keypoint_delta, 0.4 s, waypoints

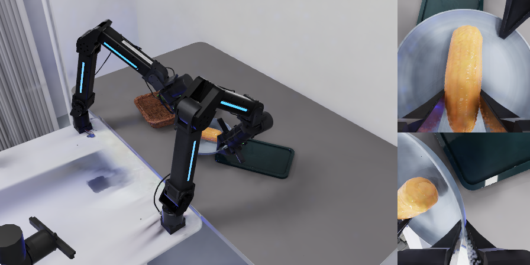R 68 892 1007, -46 82 35, 46 56 -69, 4. L -10 881 1101, 53 83 -15, -27 0 -96, 40. Camera 975, 0 63 78, 100 0 0

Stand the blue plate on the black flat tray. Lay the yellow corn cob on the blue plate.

R500500500502502497498497504 L501502500504500506500500493
